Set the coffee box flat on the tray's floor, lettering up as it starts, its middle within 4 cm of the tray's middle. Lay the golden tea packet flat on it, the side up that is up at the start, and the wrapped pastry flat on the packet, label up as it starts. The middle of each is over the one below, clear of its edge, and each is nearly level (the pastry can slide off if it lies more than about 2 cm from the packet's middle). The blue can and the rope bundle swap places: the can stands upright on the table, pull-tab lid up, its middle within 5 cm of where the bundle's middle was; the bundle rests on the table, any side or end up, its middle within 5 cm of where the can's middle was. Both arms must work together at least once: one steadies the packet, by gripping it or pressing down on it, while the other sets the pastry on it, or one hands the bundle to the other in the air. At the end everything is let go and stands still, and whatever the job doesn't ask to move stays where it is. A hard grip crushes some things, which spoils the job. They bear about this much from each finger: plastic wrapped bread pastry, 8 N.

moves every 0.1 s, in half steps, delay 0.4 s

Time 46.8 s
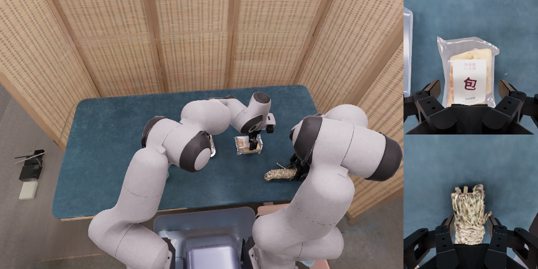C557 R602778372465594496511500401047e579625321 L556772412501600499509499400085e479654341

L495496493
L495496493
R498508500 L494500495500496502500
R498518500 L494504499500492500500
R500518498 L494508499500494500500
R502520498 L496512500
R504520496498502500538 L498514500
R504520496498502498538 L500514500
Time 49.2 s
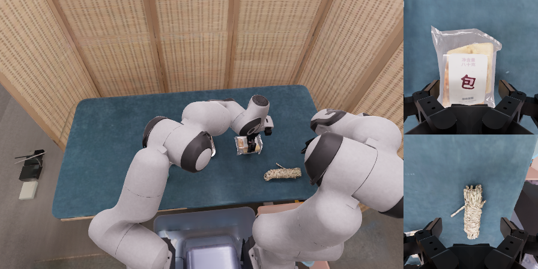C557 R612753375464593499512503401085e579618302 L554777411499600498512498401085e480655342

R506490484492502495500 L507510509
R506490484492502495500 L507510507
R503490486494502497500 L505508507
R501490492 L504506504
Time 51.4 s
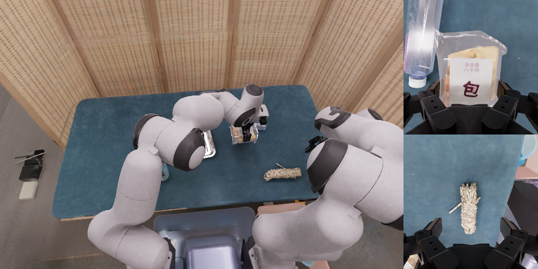C557 R614748373465594496511500401085e579618297 L544762420500600503515503401075e473646338

L315430440492494497500
L314436444492494497500
L328450445494496497500
L343462445494496495500
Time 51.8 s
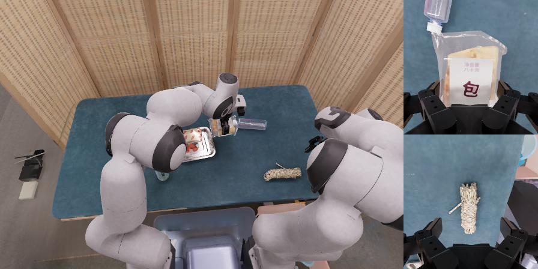C557 R614748373465594496511500401085e579618297 L517750421499600502519502402075e461634330

L381484444495496493500
L413504445495498493500
L455518449497500494500
L484526452497500494500
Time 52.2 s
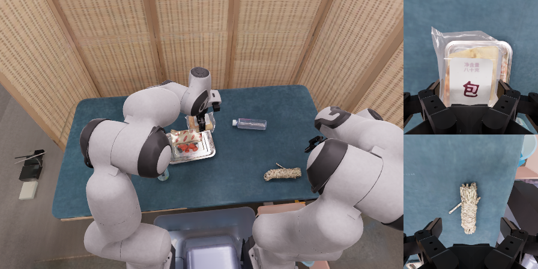C557 R614748373465594496511500401085e579618297 L490744421498600501522502403075e453627322

L500514456497502494500
L504504462497502494500
L505496466497502494500
L505492468497502494500
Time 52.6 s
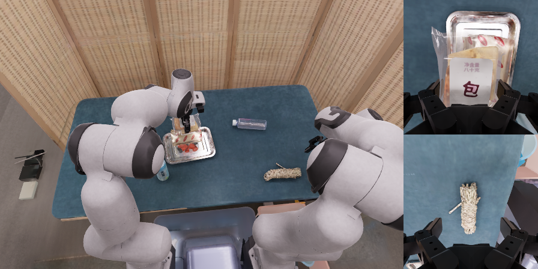C557 R614748373465594496511500401085e579618297 L476746419497600500524501403075e449625319

L505492468497502494500
L505492468497502494500
L505490470497500494500
L502486476
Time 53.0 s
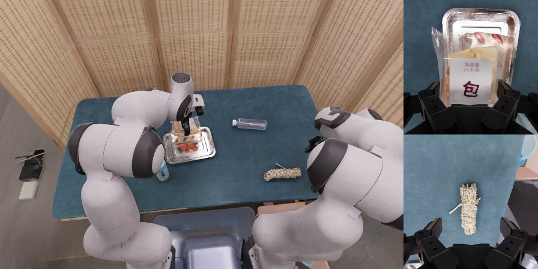C557 R614748373465594496511500401085e579618297 L476749418498600500524501403075e449625319

L500484482
L497484488
L497490494
L496496498
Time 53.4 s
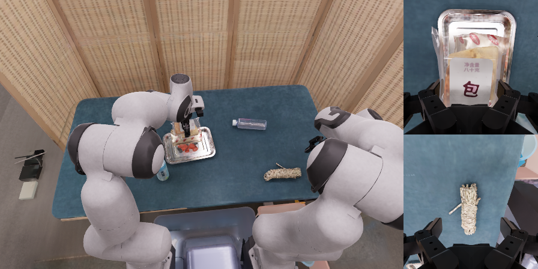C557 R614748373465594496511500401085e579618297 L476749416500600499524499403075e449625319

L498502502
L498506502
L500506504
L502506504
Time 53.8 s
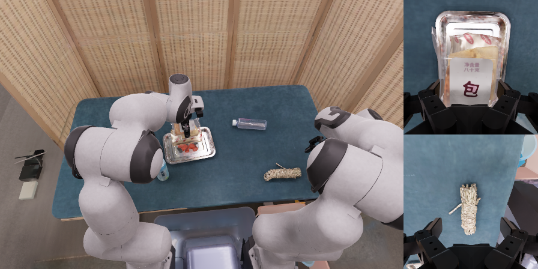C557 R614748373465594496511500401085e579618297 L477747413501600500524499403075e449623316

L502506504
L504506504
L502506504
L502506504
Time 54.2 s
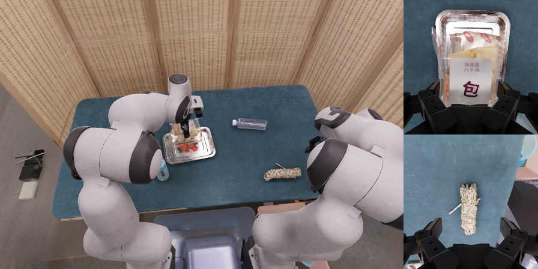C557 R614748373465594496511500401085e579618297 L476747413501600499524499403075e449623315

L502504504
L502504504
L501500506
L501498506
L501498506
L502498504
hold
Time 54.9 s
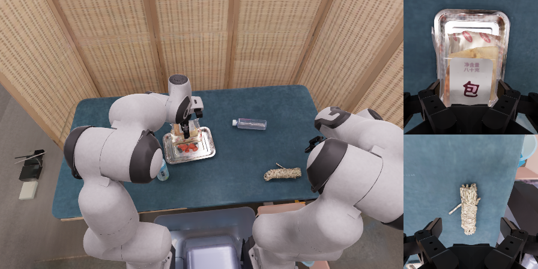C557 R614748373465594496511500401085e579618297 L476748413501600499524499403075e449623316

hold
hold
hold
L498510498
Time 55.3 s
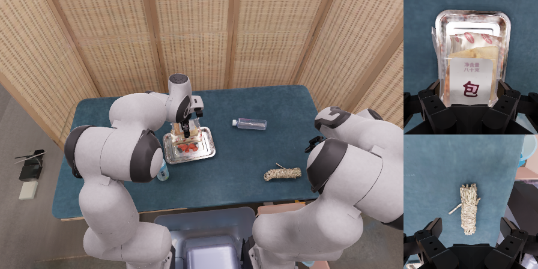C557 R614748373465594496511500401085e579618297 L476747414501600499524499403075e449624316

L496520496
L494526495
L494530497
L492528499
L492522501
L492516503
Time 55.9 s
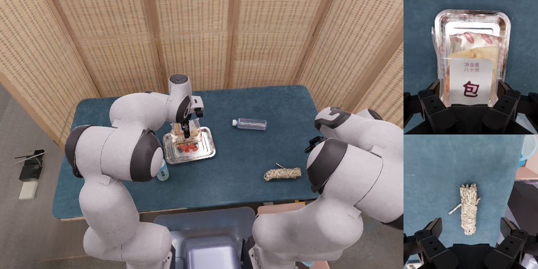C557 R614748373465594496511500401085e579618297 L476748413501600498524498403075e449624317

L492510501506502501500
L494508501506502501510
L494508501506502501510
L494508501506500501509
